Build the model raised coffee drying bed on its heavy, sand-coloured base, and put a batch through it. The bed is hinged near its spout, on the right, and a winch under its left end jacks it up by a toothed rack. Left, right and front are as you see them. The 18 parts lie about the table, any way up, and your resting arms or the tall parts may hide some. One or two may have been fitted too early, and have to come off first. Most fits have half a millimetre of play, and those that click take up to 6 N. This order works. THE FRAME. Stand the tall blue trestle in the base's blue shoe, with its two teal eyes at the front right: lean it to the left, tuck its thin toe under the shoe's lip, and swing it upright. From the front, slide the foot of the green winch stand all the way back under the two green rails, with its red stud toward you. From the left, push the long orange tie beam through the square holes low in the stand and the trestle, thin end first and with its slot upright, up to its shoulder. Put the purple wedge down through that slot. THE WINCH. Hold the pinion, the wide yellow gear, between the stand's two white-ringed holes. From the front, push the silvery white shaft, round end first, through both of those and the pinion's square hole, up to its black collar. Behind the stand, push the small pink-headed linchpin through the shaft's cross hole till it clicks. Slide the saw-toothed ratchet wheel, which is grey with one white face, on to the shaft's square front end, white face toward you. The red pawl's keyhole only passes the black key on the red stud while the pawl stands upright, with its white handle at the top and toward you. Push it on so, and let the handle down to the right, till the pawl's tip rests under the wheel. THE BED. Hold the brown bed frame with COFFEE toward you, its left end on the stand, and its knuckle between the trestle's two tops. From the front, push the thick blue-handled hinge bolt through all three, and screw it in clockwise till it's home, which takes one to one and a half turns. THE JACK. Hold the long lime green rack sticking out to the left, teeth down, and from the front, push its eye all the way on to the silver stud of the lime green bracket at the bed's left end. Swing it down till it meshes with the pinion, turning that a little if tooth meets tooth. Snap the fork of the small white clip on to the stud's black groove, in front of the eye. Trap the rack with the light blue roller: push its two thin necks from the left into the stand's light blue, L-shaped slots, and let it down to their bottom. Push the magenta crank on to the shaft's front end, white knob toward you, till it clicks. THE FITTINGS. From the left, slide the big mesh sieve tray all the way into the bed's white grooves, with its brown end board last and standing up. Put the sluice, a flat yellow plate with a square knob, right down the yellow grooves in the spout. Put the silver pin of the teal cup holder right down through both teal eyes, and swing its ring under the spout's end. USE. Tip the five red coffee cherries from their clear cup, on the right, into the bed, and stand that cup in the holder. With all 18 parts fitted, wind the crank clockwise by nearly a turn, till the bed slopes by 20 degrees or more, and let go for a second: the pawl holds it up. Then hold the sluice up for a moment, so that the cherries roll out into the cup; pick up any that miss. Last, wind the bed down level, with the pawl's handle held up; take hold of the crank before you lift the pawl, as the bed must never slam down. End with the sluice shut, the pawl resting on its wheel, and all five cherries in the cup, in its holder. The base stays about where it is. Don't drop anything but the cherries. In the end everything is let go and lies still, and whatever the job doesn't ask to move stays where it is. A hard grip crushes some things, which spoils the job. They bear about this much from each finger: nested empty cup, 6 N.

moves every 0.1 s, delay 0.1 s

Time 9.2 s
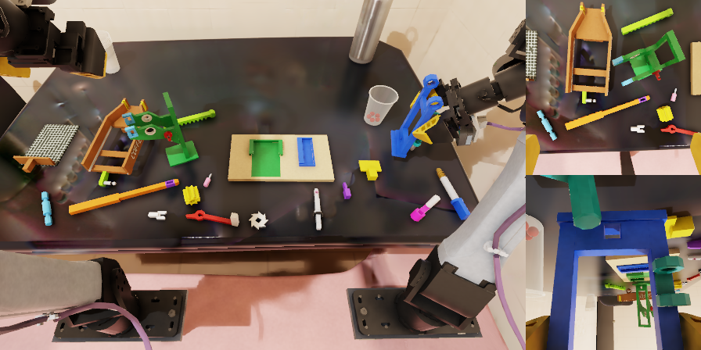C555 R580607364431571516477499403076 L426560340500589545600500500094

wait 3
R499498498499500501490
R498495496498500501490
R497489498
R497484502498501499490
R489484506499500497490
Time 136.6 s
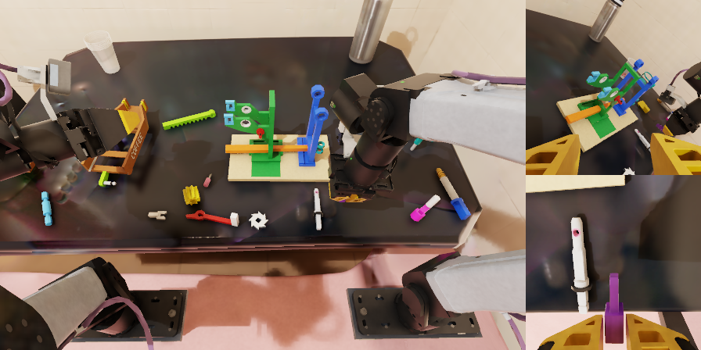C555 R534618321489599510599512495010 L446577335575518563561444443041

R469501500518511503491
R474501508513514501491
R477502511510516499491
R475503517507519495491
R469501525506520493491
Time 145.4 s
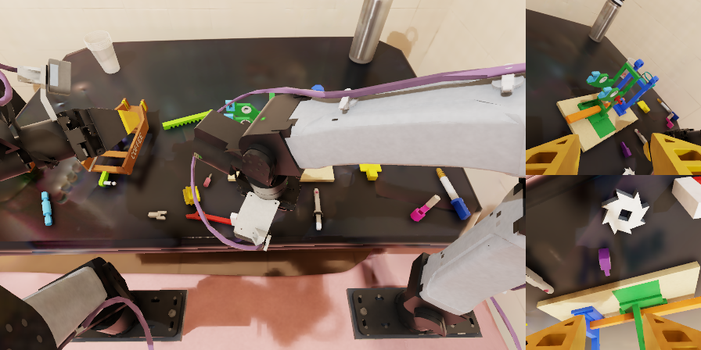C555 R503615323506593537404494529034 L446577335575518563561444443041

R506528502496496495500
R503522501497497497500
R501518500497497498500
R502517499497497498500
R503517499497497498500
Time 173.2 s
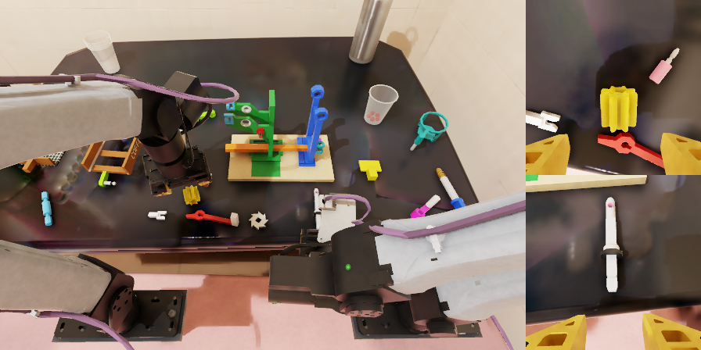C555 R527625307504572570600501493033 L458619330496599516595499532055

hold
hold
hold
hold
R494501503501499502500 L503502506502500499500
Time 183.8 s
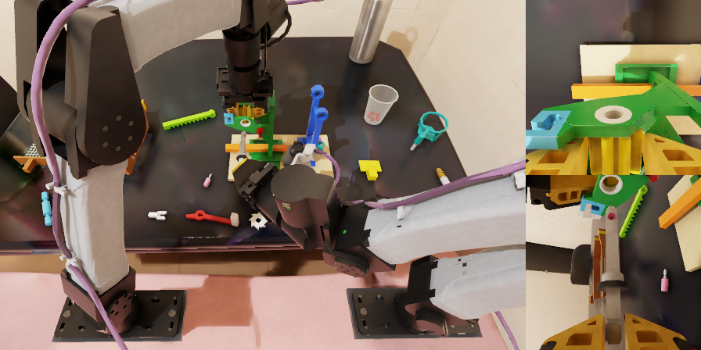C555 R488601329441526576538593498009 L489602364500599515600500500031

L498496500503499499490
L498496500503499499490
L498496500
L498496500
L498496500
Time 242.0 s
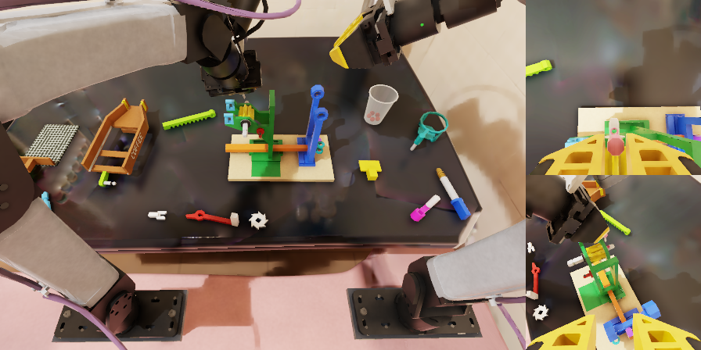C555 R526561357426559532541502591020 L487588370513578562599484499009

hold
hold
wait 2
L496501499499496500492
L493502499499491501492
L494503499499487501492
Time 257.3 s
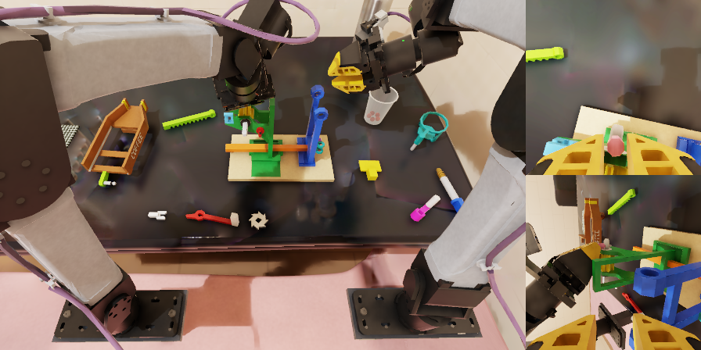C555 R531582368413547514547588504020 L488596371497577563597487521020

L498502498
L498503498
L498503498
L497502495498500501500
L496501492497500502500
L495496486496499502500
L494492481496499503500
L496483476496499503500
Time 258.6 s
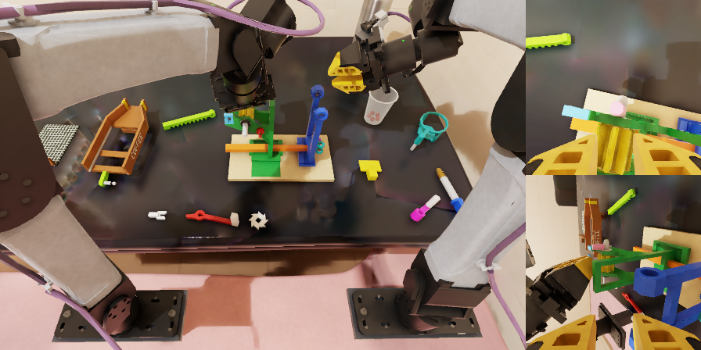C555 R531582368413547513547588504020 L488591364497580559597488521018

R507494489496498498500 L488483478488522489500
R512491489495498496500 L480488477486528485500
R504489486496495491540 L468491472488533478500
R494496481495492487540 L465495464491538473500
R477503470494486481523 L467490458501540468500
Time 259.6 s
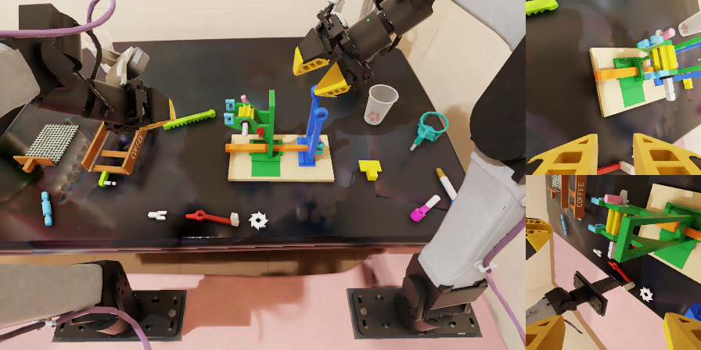C555 R513576353429570490567571524062 L452587345564559549575439475018

R481504458510480475500 L491457466544512478500
R485506460512479476500 L494462471539508484500
R488511464515479477500 L500470479530506489500
R490516468517478477500 L502477483522505492500
R493524473519477478500 L506481488515505494500
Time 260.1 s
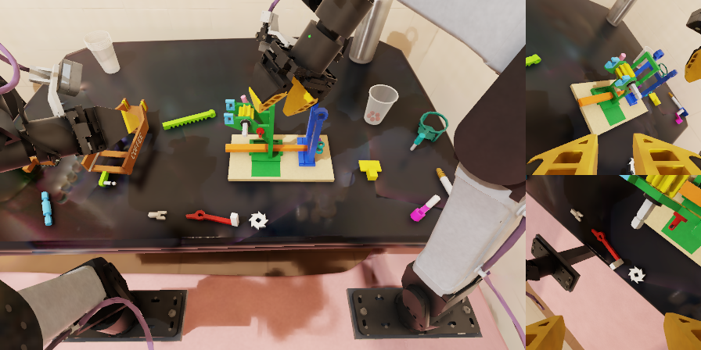C555 R500579338453587483570548554062 L444581337572527564565441452018

R495532478520477478500 L508483491511505495500
R496544483523475478500 L511486491507505495500
R494551487525473478500 L510488492506505495500
R495555485524474481500 L510488492505505496500
R495555486523475484500 L509488492505504496500
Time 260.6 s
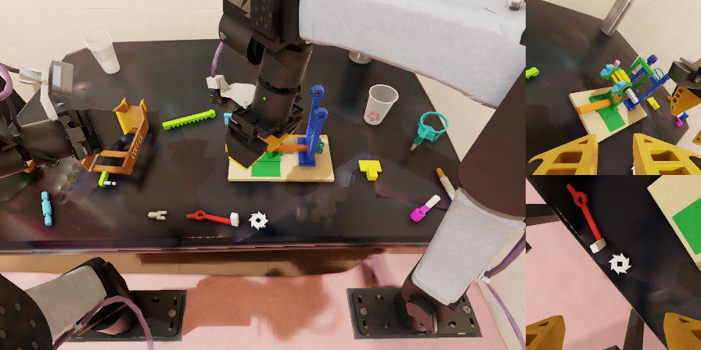C555 R494597324482598488553520582062 L444579336573523565565445447018

R499551489519480488500 L508490493504504496500
R500545493516484492500 L507492495502503496500
R503539500512491495500 L504496497500502497500
R505536502509495497500 L502498498
R508529503506497496500
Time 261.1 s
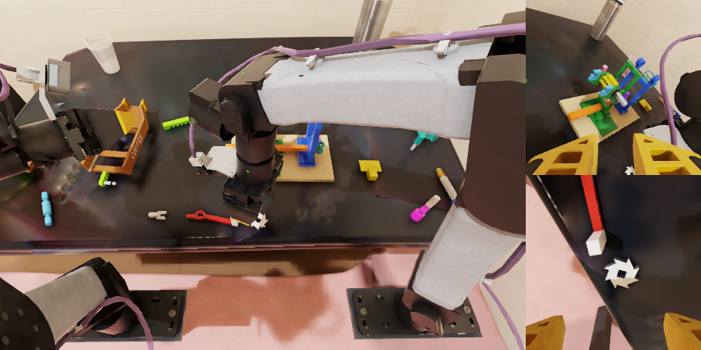C555 R494616316495600496538506592062 L446577335575518563561444443018

R511525501504498495500
R509517502504498495500 L499499502
R509514501503498495500 L499499502
R508510502503498495500 L499499502
R509510501503498495500 L498499502
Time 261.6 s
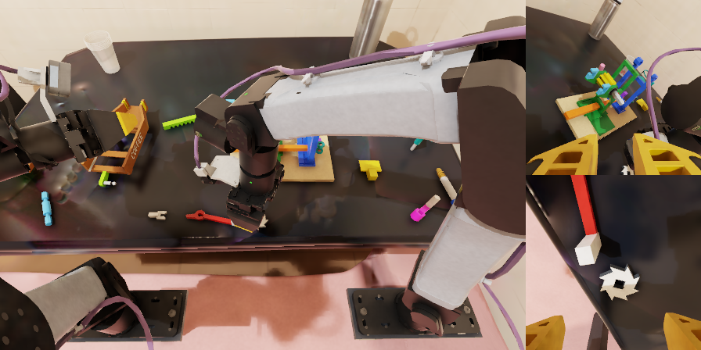C555 R494620317494600497537505593062 L446577334576518563560444444018

R509510500502498494500 L498499502
R510510500502498494500 L498499502
R508508500502498495500 L499500502
R507506500501499496500
R503503501
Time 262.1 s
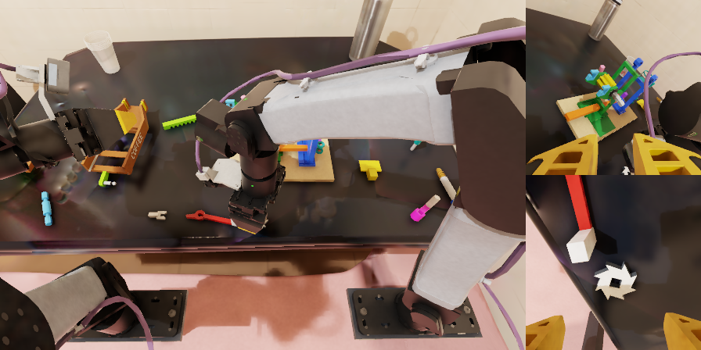C555 R496622317498600499536501593062 L446576334576518563561444443018

R501501501
hold
hold
hold
R495503503501500502500
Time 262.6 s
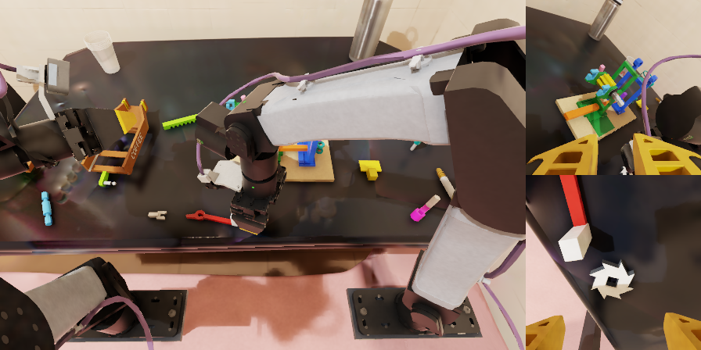C555 R497623317499600500536501593062 L446576335576518563560443444018

R491506505503500504500
R491518505503500503500
R493528502
R499531499500500499500
R502527497499500498500
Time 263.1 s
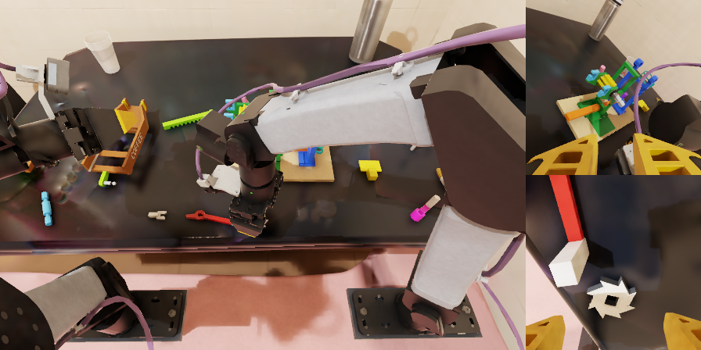C555 R496630317499600500535500594062 L446576335576518563561444444018

R500514499
R498506501
R498501501
hold
hold
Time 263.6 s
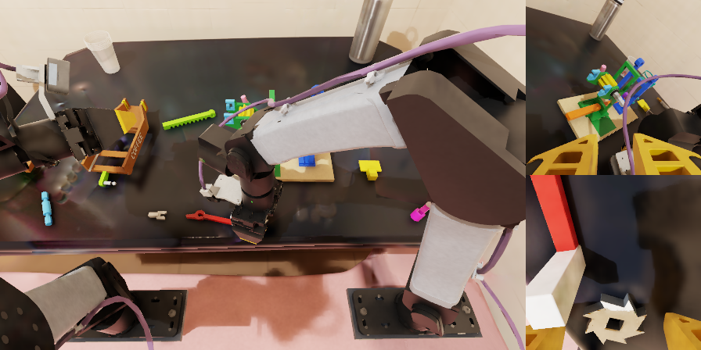C555 R496633317500600500535500594062 L446577335575519563561444444018

hold
hold
hold
hold
R499499500500500500460
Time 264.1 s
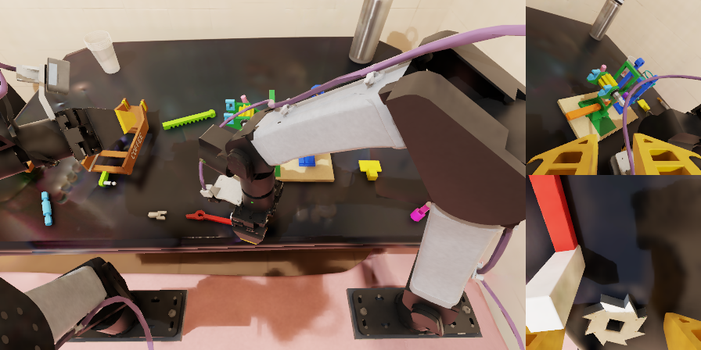C555 R496634317500600500535500594062 L446577335575519563561444444018

R500499500500500500460
R500499500500500500460
R500499500500500500464
R500499500500500500464
R500499500500500500464
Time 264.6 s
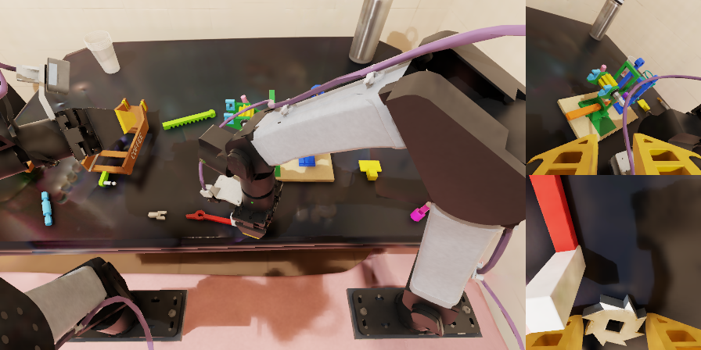C555 R496634317500600500535500594037 L446577335575519563561444444018

R503497498499500499490
R507495495498500497490
R507485496498500497490
R506475496498500498490
R501470500500500500490
R494466504502501503490
R494472504502501504490
R497479502
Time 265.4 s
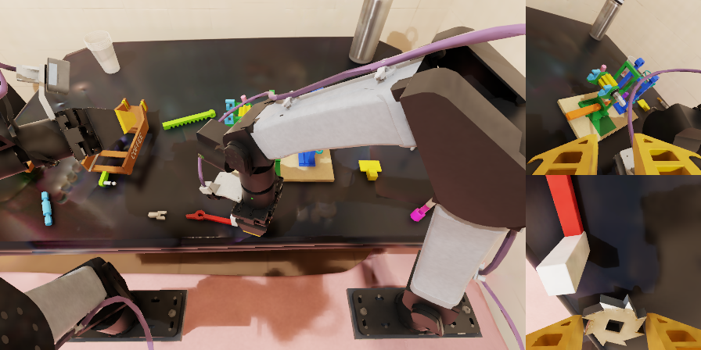C555 R496629317500600500535500594037 L446577335575519563561444444018

R500485500
R500486500
R499486500
R499486501
R499487501
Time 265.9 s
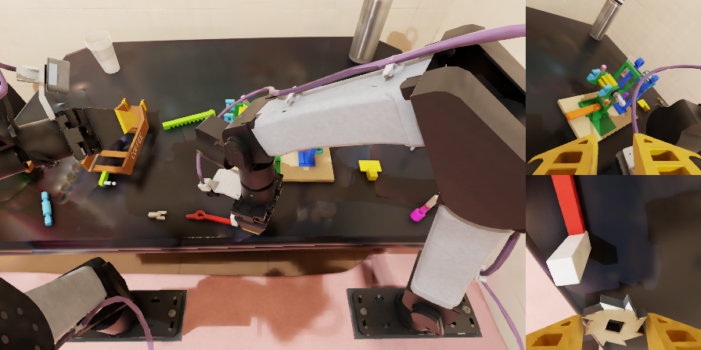C555 R496627317501600500535500594037 L446577335575519563561444444018

R499491501
R500496500
hold
hold
hold
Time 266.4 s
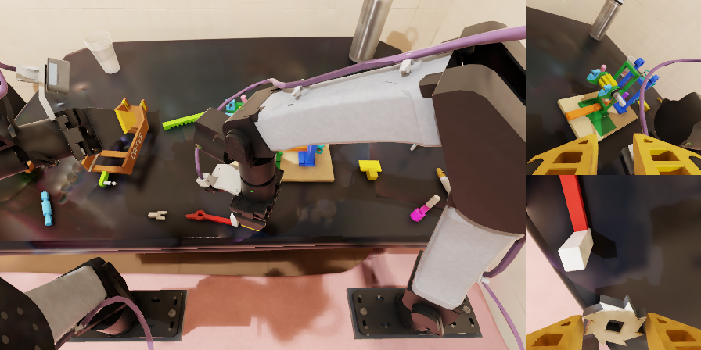C555 R496625317500600500535500594037 L446577335575519563561444444018

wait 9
R503499498499499498490 L501501497
R507496495498499496490 L503503494500501500500
R510485493497500495490 L502502490
R513475491496501494490 L501502488499502500500
R508463491498501496490 L497498490494501497500
R503455490500501499490 L494492493491499495500
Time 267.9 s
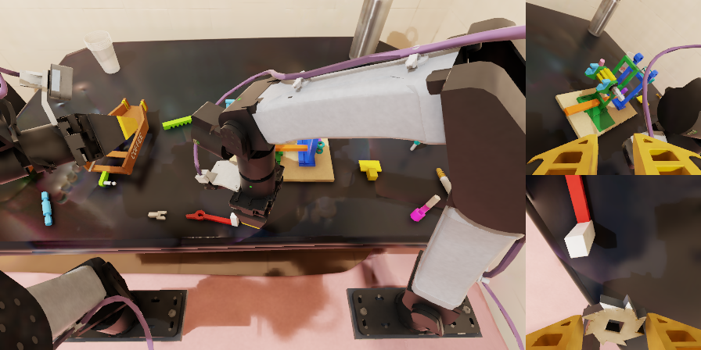C555 R497619316502600499536500593037 L446578333576520561560442444018

R496459493504500503490 L494490497485498492500
R491467495507498504490 L495491499479499488500
R483482508514496506490 L496494503473499485500
R475491521521495508490 L497497504468499483500
R462494539532495513490 L500499504465499483500
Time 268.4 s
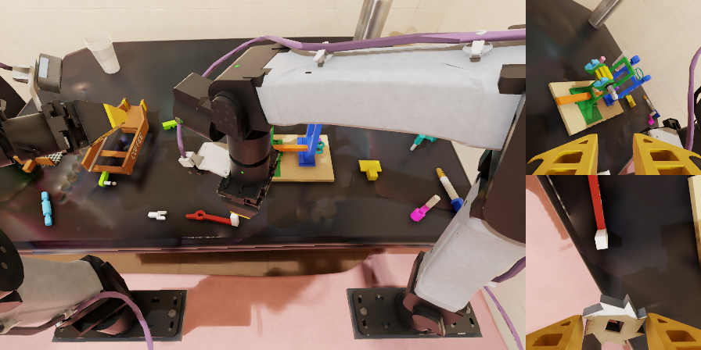C555 R491608316496600507533495594037 L442576335578524557552424460018

R450494553541495518490 L502500506462499482500
R447491559548496520490 L505503507458498482500
R447486562553498522490 L506504508455497482500
R453476558555502523490 L506507509452496482500
R459466554555506524490 L506509511449495483500
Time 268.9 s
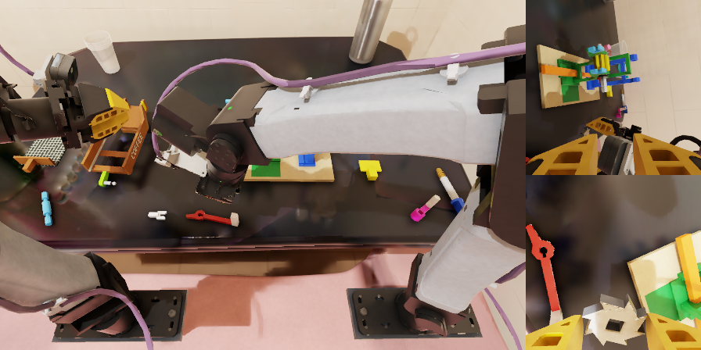C555 R476610331477583550532458585037 L443578340583531546535406500018

R472455545554512526490 L508513512444494484500
R484448538552516527490 L509515513440493485500
R502448526547521528490 L511516514442492488500
R516446518543525529490 L511517513445492491500
R532451507538528530490 L511515510453494494500
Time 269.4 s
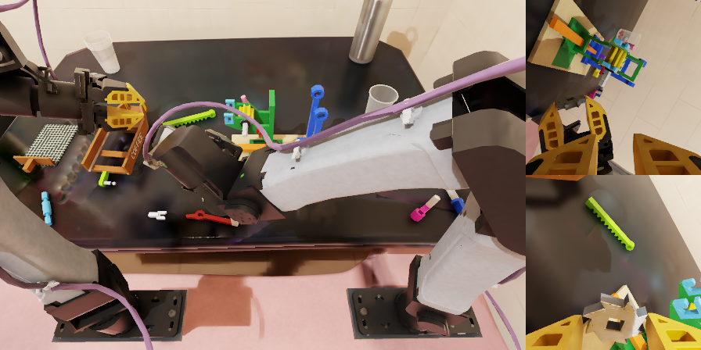C555 R471600341470538587555432549037 L446584348587541527519421558018

R544456499533530531490 L510513509461495496500
R551470492525528528490 L508509504471496497500
R554480489519526526490 L506506501479498498500
R548491488513522521490 L504502498486499499500
R541499489510518517490 L502500498490499499500
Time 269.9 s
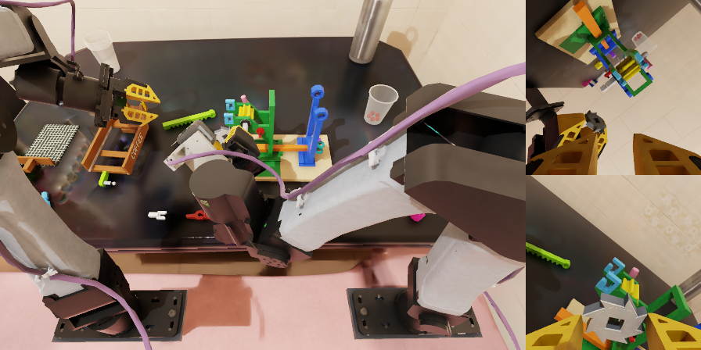C555 R484592339489504599580441511037 L449588352588545518514440579018

R526509493506512512490 L502499496491499499500
R514516497504507509490 L501498496493500499500
R506521506502504504490 L501498496494500499500
R503524513501502501490 L501499496494500499500
R505517517501503501490 L502499496495500499500
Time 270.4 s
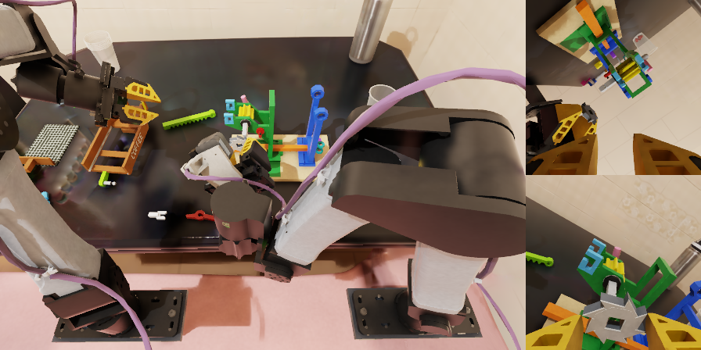C555 R488599339497500600584445503037 L449588352588545517513443581018

R507508520502504502490 L501500496496500499500
R504500513502502504490 L501500498
R502498507502500504490
R500499502502499503490
R500499501502499503490
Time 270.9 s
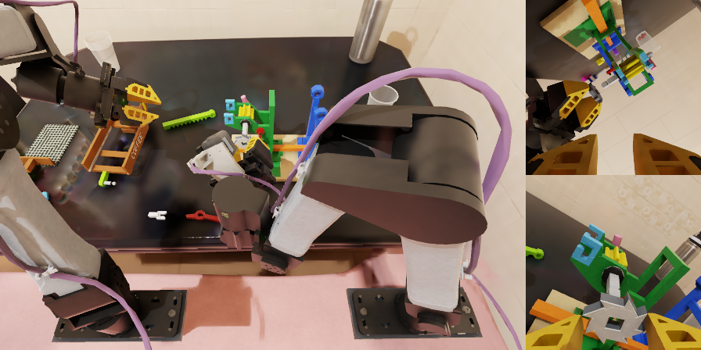C555 R489601344501500600584445500037 L449588351588545515513446583018

R501499501502500503490
hold
hold
hold
hold
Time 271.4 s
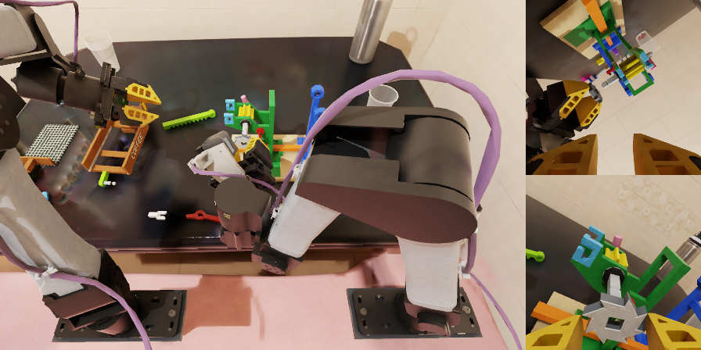C555 R489601344501499600585447499037 L449588351588545515513446583018

hold
hold
hold
hold
hold
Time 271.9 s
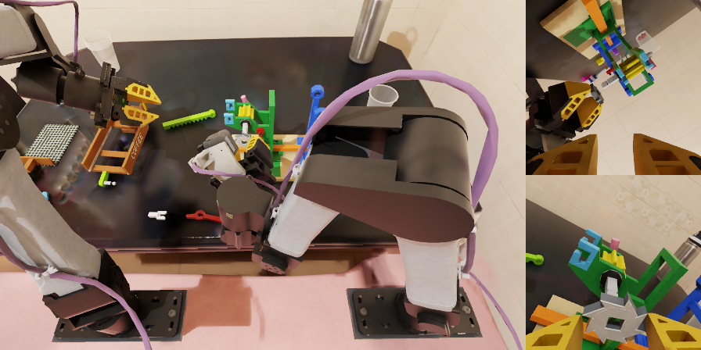C555 R489600344501498600586448499037 L449588351588545515513446583018

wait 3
R499502501499498500490
R497502503500497502490
R499504506499498502490
R501505508499500502490
R501504506
R499504503
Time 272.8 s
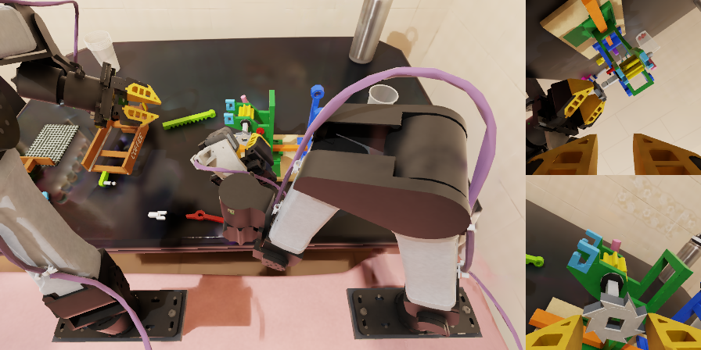C555 R490601347500499600586449499037 L449588351588545515513446583018

R497502500
R497501500
R497501500
R497501500
R498501500
R498501500
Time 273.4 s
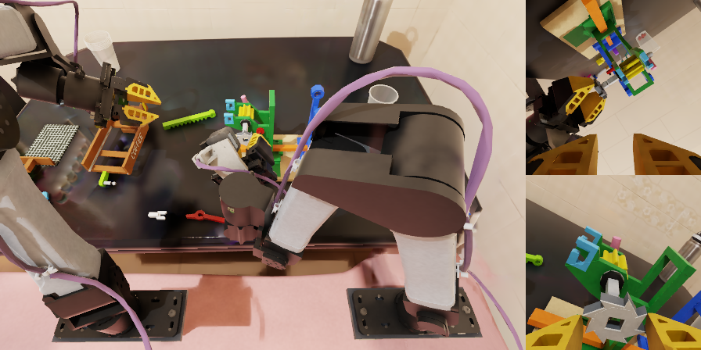C555 R490601347500499600586450499037 L449588351588545515513446583018

hold
hold
hold
hold
hold
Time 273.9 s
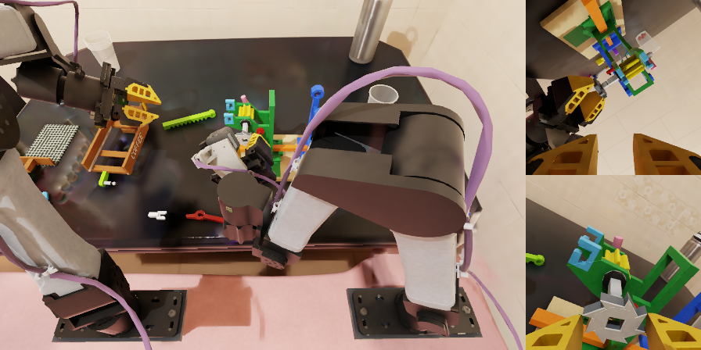C555 R489602347500499600587450500037 L449588351588545515513446583018

R499500500
R499499501500499499490
R499499503
R499499505
R499498507
R500498510
R501499511
R501500513
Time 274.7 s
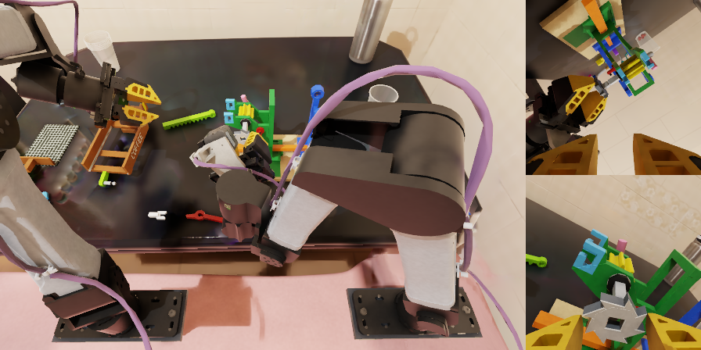C555 R488601348499499600586449501037 L449588351588545515513446583018

R500500500
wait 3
R502500502
R503500503
R505500505500502500490
R507500507
R507500507
R506500507
R506500506
R506500506
R506500507
R506500507
R506500506
R506500506
R510501506500504500490
R513501505499506500490
R513500504499507501490
R514498504499507501490
R513498504500507500490
R513498504500506500490
R513497504500506500490
R513497504500506500490
R513498504500506500490
R513498504500506500490
R513498504500506500490
R513497504500506500490
R516496503500508501490
R518495503501510503490
R519494503501510503490
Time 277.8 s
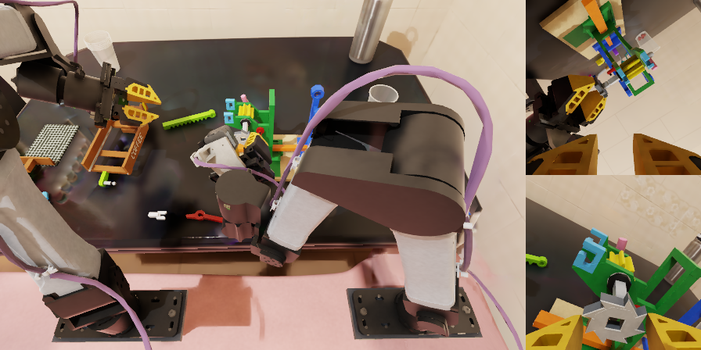C555 R489602348499500600587450500037 L449588351588545515513446583018

R519493503501510503490
R517494503501509503490
R517494503501509503490
R516494503501508503490
R516494502501508503490
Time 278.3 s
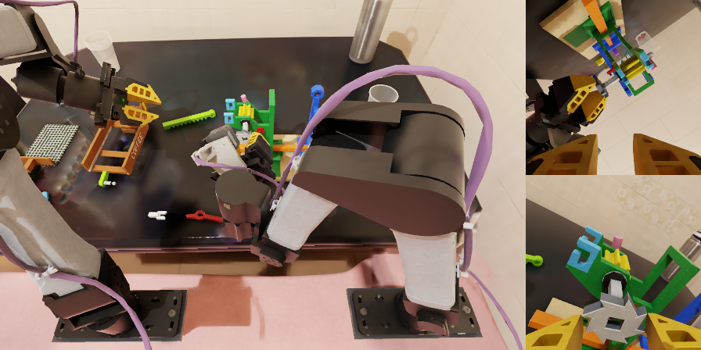C555 R490602348501500600587450499037 L449588351588545515513446583018

R516494503501508503490
R514494502501507503490
R513495502501507502490
R513495502501506502490
R513495502501506502490
R513495502501506502490
R510496503500504502490
R507497504500502502490
R506497504
R504498505500500502490
